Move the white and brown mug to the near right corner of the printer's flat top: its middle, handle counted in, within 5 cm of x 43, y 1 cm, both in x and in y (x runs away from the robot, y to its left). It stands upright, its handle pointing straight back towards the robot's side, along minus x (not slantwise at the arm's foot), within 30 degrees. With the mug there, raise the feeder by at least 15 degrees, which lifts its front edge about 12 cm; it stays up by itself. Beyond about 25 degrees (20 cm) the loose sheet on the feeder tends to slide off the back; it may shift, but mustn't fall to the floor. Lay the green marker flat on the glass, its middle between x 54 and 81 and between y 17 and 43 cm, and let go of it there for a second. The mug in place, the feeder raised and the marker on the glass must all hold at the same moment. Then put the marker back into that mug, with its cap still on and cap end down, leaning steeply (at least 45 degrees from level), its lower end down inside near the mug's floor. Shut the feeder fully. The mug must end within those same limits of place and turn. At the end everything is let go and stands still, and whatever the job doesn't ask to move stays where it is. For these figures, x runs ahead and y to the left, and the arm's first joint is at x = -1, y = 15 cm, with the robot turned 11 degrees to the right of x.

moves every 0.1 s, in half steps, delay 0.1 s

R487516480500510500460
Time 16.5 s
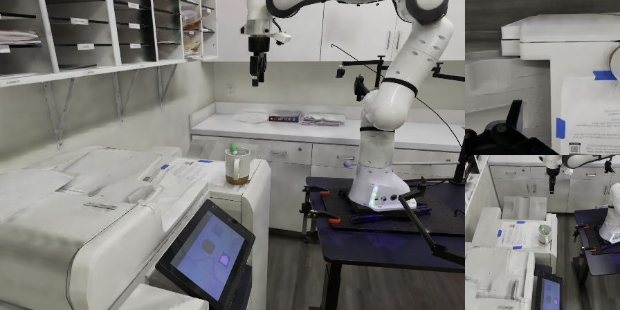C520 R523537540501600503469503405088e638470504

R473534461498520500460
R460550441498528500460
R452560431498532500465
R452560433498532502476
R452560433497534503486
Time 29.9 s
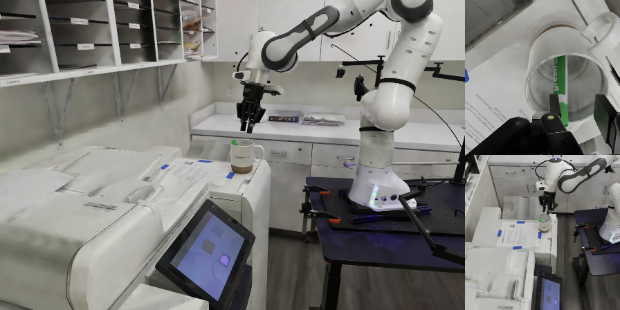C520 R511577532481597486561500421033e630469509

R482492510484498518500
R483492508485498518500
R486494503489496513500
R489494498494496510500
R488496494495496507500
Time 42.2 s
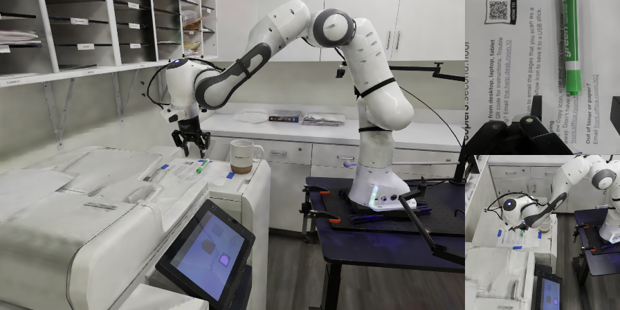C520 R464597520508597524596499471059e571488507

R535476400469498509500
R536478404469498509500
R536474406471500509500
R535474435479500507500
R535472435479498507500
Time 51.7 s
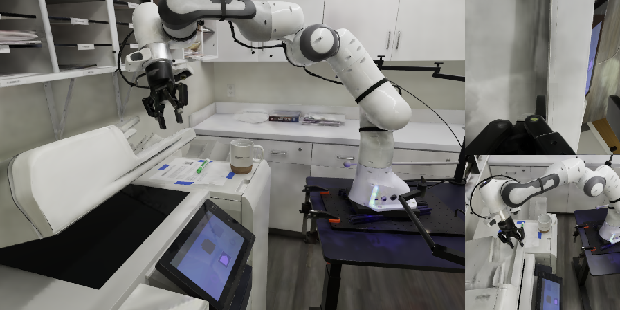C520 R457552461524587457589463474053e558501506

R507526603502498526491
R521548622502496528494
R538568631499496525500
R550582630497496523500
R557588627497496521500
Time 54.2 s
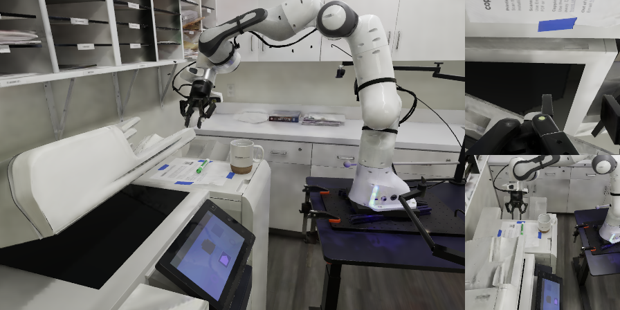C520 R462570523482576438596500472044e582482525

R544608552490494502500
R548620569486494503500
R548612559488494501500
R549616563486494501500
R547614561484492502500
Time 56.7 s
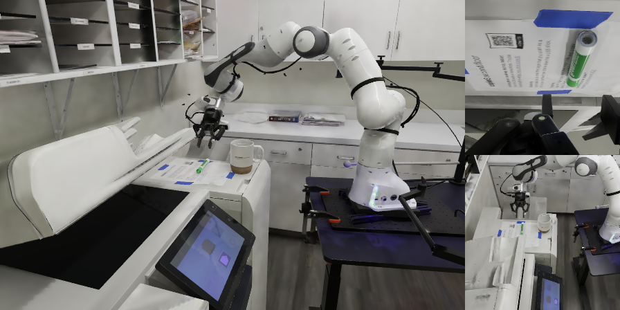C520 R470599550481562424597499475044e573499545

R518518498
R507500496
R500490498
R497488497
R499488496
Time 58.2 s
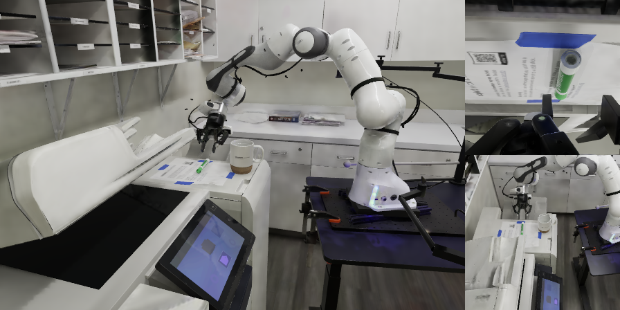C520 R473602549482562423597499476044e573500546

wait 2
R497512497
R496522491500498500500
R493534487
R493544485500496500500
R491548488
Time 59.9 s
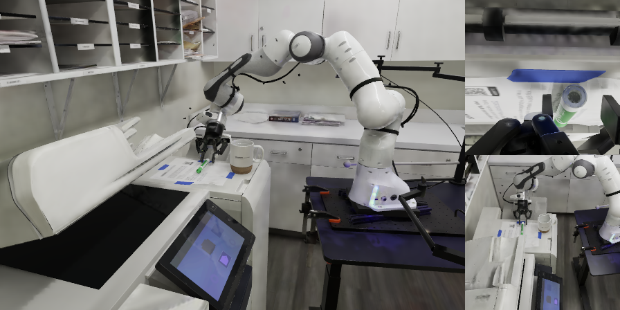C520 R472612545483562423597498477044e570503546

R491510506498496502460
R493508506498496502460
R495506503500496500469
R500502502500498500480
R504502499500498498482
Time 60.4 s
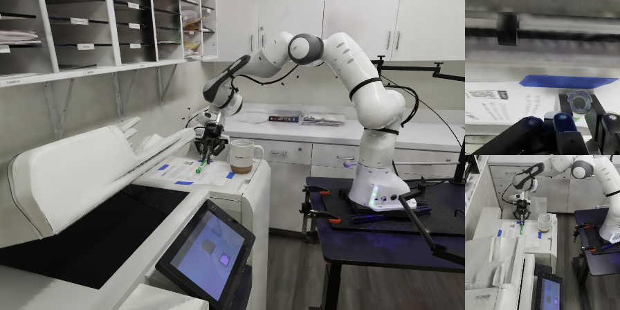C520 R470613546483562423598500478018e569505547

R506502499500498498482
R506502499500498498482
R506502501
R506502501
R506502501
R506502501
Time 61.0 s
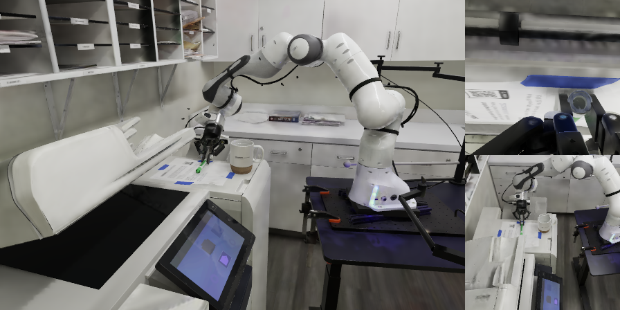C520 R470613546483561423598500479018e569505547

R505488493
R501472485
R498450474
R494430464
R495434470
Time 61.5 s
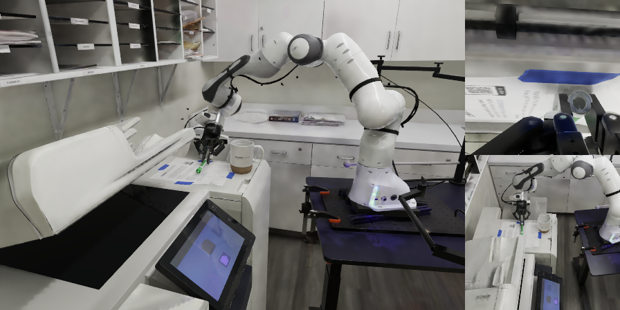C520 R470612544485561422598500481018e569505547

R500444480
R508462488
R510474492
R513480493
R513480493
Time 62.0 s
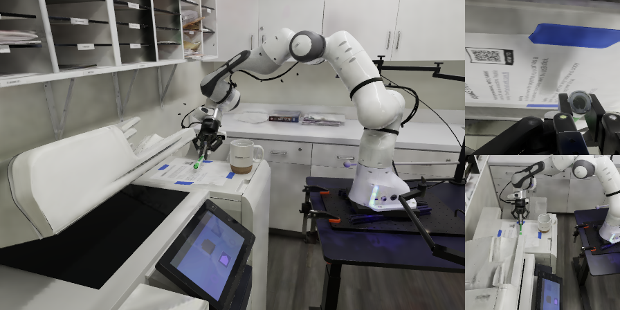C520 R468606542485561422598501481018e570503545

R511480493
R507482496
R504488499
R500496500
R497502503
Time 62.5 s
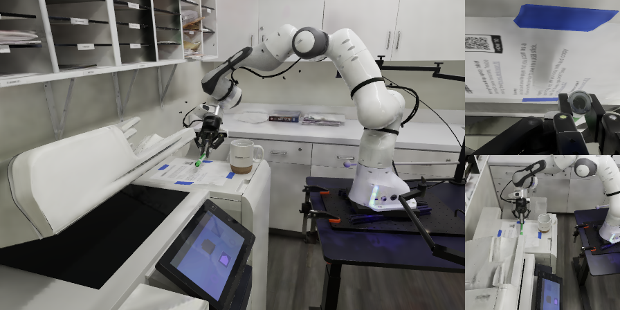C520 R470603540485562423598499480018e571500544

R495506503
R493506504
R492504502
R492502502
R492502502
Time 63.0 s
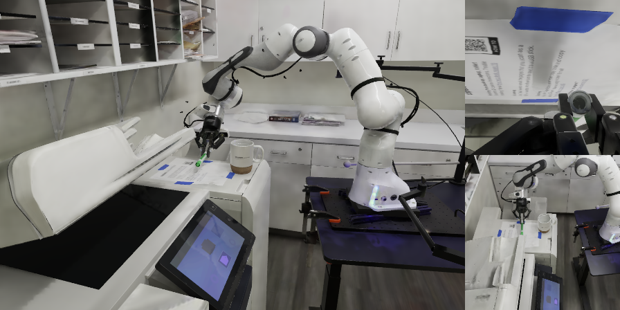C520 R471604541485562423598499479018e572499543

R494502501
R494502501
R496504501
R496504501
R488502472
R479502443
R479502443
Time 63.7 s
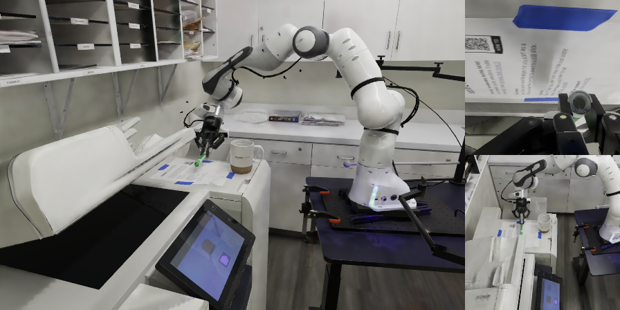C520 R470604540484562423598499479018e571499543

R479502425
R479500417
R478496409502502498490
R478494402
R480490400502504498490
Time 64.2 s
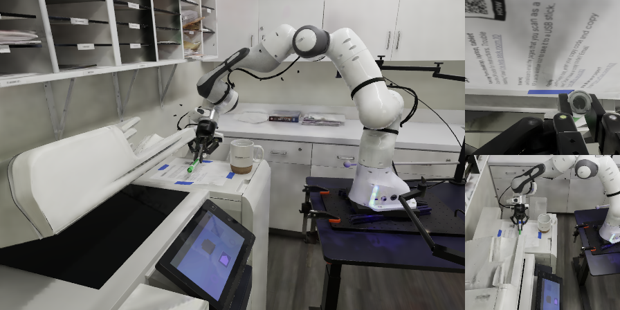C520 R464605526483561422598501480018e569499539

R484488401502504498490
R486486403503504497490
R486484403503504495490
R486484403503504495490
R486486403503504495490
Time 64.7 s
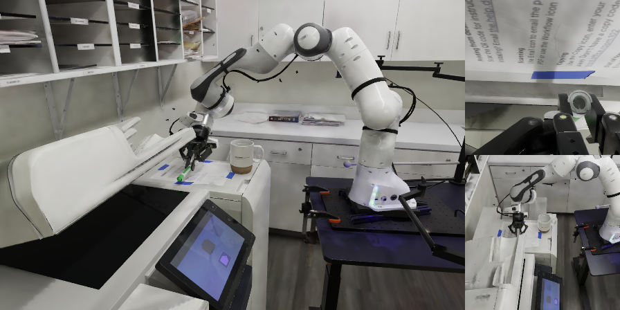C520 R459605508482560422598501478018e567498534

R488488402503504497490
R489490404503506497490
R492492401503506497490
R497494402503506497490
R500494408503506497490
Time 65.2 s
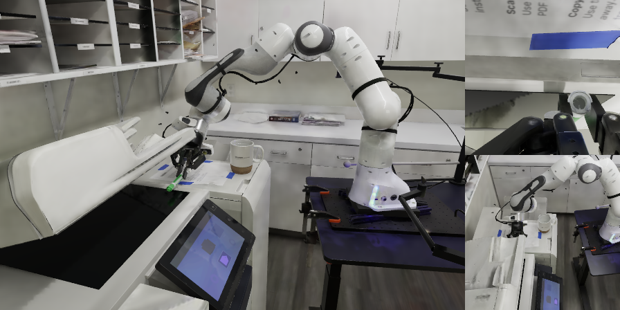C520 R454605490481561423597501476018e565498528

R503494432
R506498445
R506500456
R505502460
R504502462
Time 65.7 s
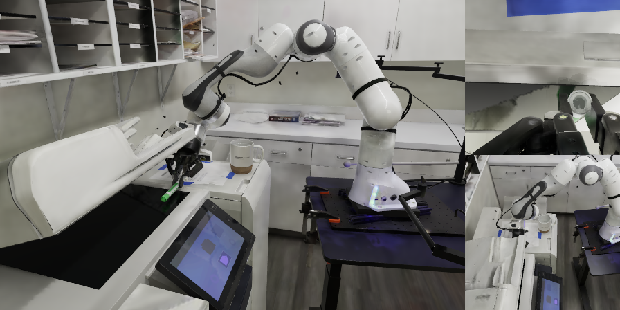C520 R453607479480561424597501475018e564498524

R502502465502504498490
R501502467
R499502469
R500504471
R498504472
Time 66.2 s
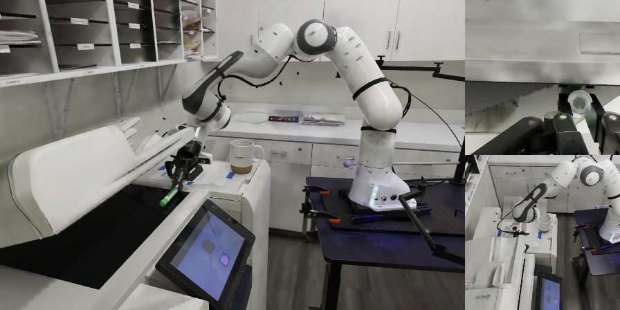C520 R453608474479562424596501473018e563498522

R498504474
R500502480
R498500484
R499498488
R499498488
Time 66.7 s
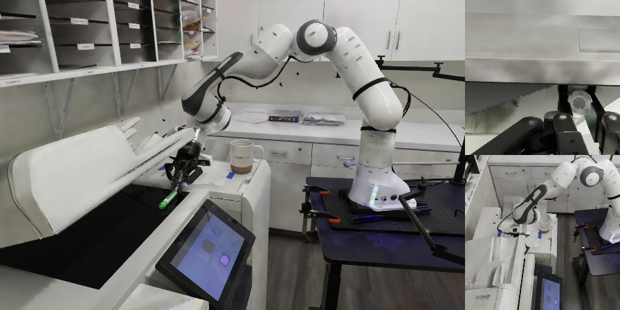C520 R453609472479562424596501473018e563498521

R499498488
R499498488
R500500492
hold
hold
hold
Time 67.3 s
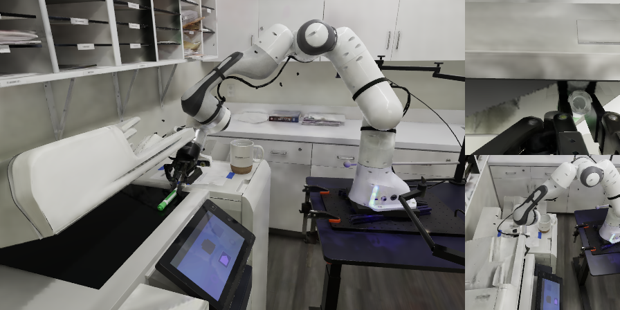C520 R453609470479562424596500473018e562498521

hold
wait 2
R500500502500500500530
R500498502500500500530
R500498502500500500530
R500498502500500500521
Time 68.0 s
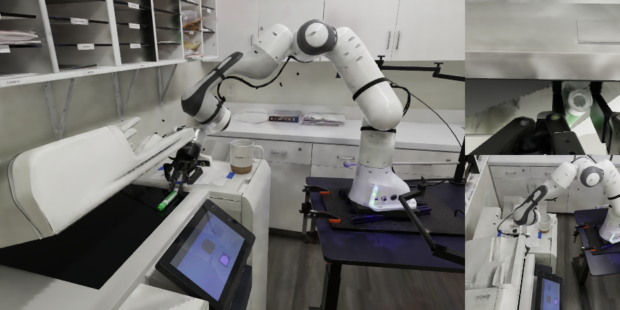C520 R453609470479562424596500473032e562498521

R500498502500500500511
hold
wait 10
R502500500
R502502500
R502502500500500500460
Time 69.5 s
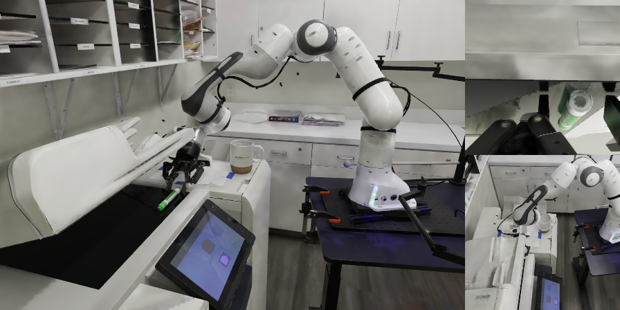C520 R453609470478562425596500472049e563498521

R502502500500500500460
R502502500500500500460
R502502500500500500465
R502502500500500500475
R502502500500500500482
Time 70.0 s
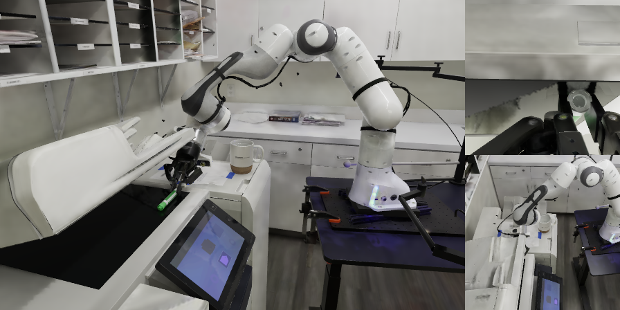C520 R453609470478562425596500472018e563498521

R500502500500500500482
R500502500500500500482
R500502500
R500502500
R500502500
R500502500
R505482523
R510462545
R516456572502496500490
R522454589503494497490
R526460599505492497490
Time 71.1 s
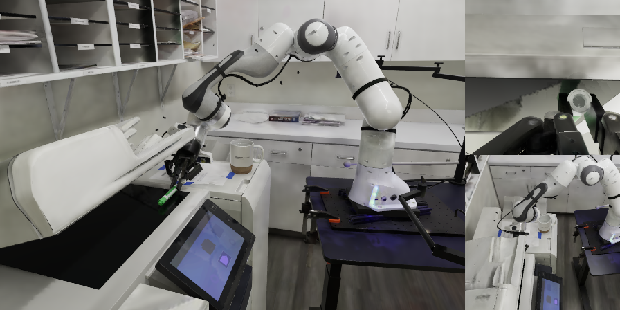C520 R452606476478562425596500472018e564497523

R524470570505494497490
R525466566509494494490
R529460563513494493490
R530450571517494492490
R538424586524496490490
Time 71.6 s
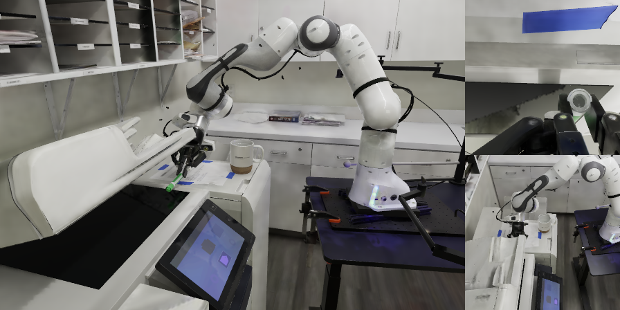C520 R455602491480566427597500474018e568493526

R544404597530498489490
R551388601538498487490
R559378599542500486490
R572382593546500486490
R581388586548502485490
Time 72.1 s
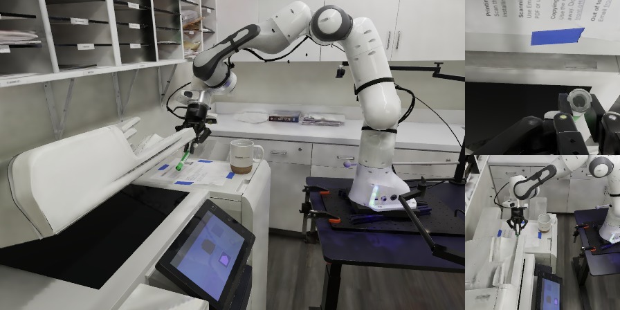C520 R461586510485580443597500475018e578485523

R595402575550502485490
R603412567550502485490
R606428552548502485490
R606440542544502486490
R593454530536502488490
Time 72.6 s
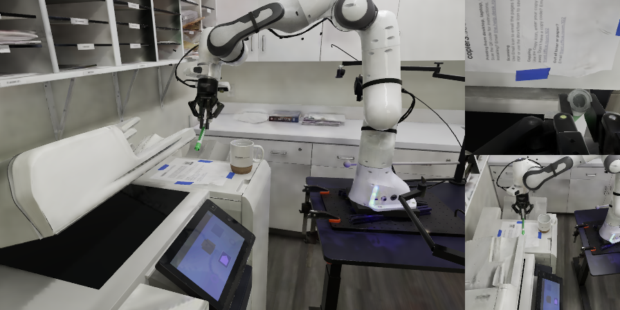C520 R475570524492595470597500474018e593475516

R594462526534502488490
R596464528536502488490
R590466525532502489490
R591462523535502490490
R591462523535502490490
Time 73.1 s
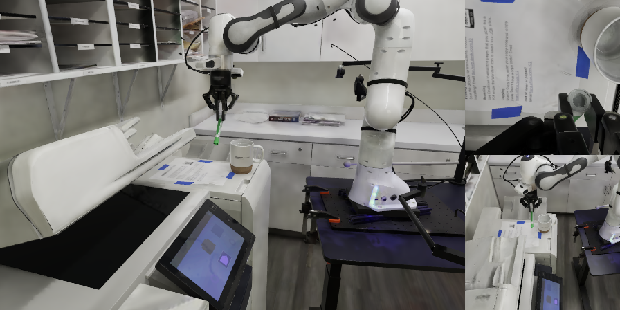C520 R488565529498600490596499474018e604471510

R586462520533502491490
R566470512523502493490
R555474508520502496490
R549476509518502496490
R545478508518500496490
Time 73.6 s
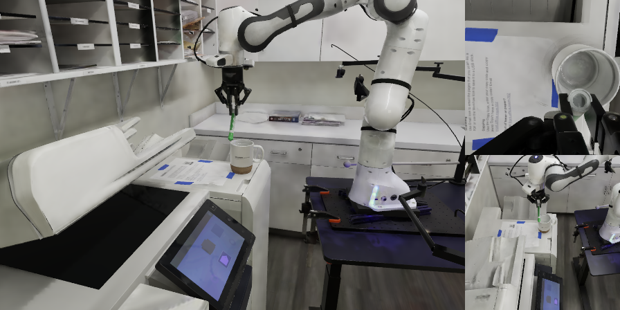C520 R501560534503600509596499473018e615469505

R541478507515500495490
R536478504513500495490
R531480503512502497490
R530480504510502498490
R528480504510500498490
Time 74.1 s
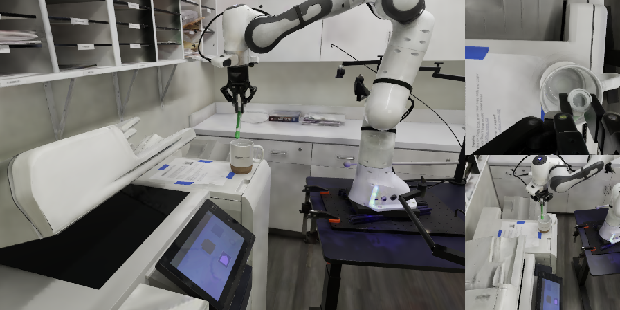C520 R506559535505598517596499473018e619469503

R528480504512500497490
R523480501510500498490
R518484498506502499490
R512484497
R510486498
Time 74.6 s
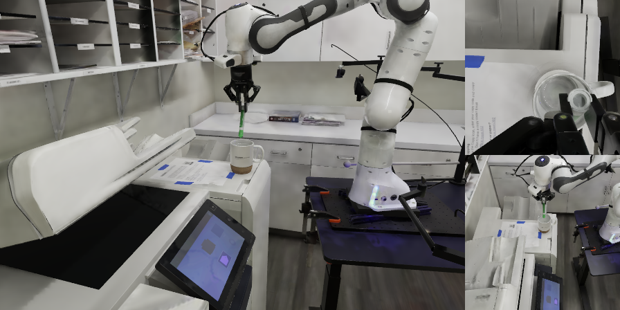C520 R509558536506598521596500473018e621469502

R508486498
R508486498
R506488499
R503490497
R502494500
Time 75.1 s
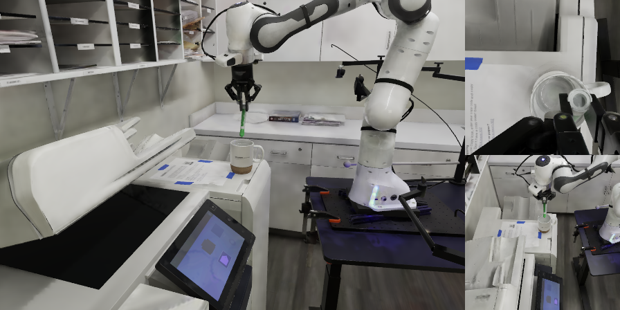C520 R510556536507597521596500472018e622469502

hold
hold
R498502502
hold
hold
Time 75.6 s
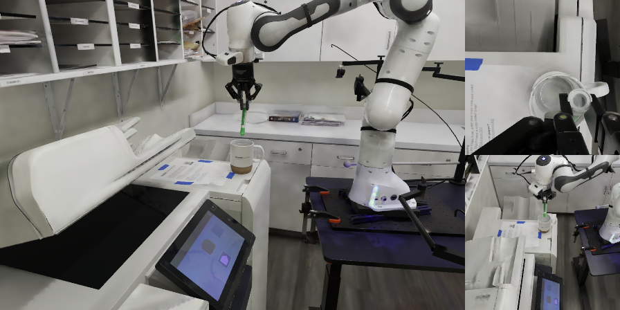C520 R510556536507597522596500472018e623469502

hold
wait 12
R496528501
R496558501
R496558501
R496574501
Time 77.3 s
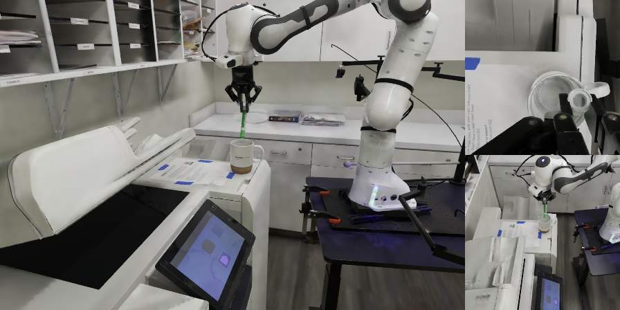C520 R510559536508597521596499472018e622469502

R496582501
R496584499
R498568498
R498560498
R496550499
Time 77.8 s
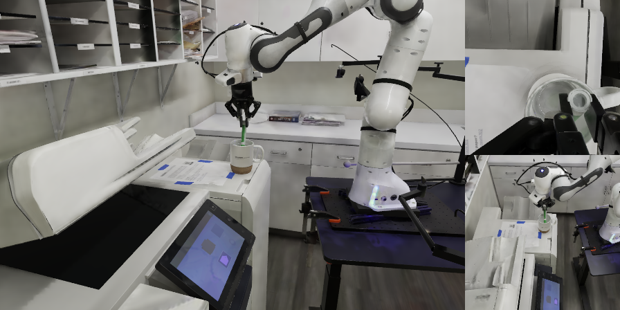C520 R510572536508597521596498473018e617469504

R498544500
R498540500
R498534500
R498528500
R498526500
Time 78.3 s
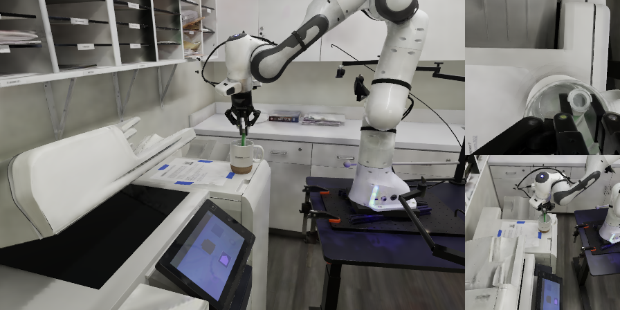C520 R510580536508597521596498473018e614469505

R498524500
R498524500
R498522500
R498516500501502504516
R498510500501502504516
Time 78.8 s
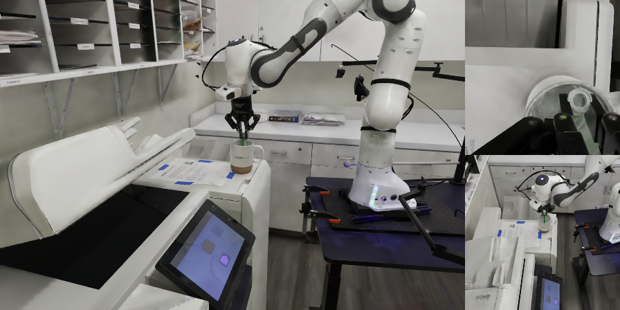C520 R510584536508597521596498473018e613469506

R498506500501502504516
R498504500503502503507
hold
hold
hold
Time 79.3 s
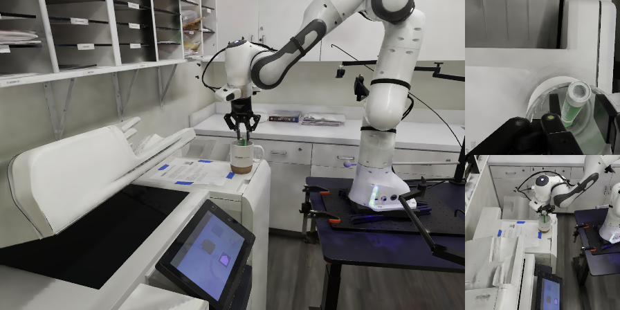C520 R509585536508597522596498472033e612469506

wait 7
R502496502
R502496502
R502496502
R502496502
R502496502
hold
hold
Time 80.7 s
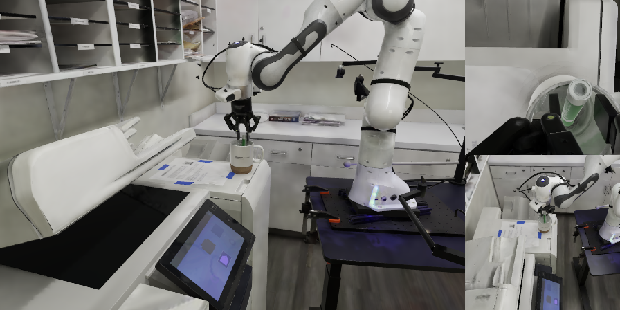C520 R509585535507597522596499472033e612469506

hold
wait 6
R500468500
R500434500
R483398481496500501467
R467372460490498502467
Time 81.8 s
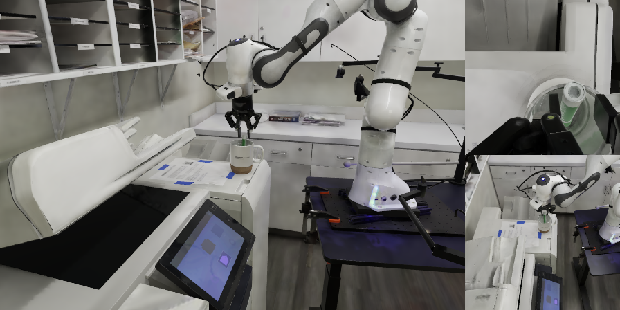C520 R510583536508597523596499471033e614469505

R449388436484498503470
R439414421480496504480
R434442414480496502491
R446468432482496500500
R442474433481496498500
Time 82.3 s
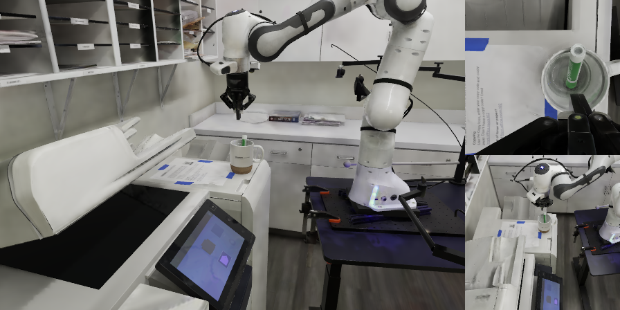C520 R504563529504598520595503470000e618469503

R435476430479498499500
R425470421477498499500
R434478433481498498500
R433478429481500498500
R430478424481500498500
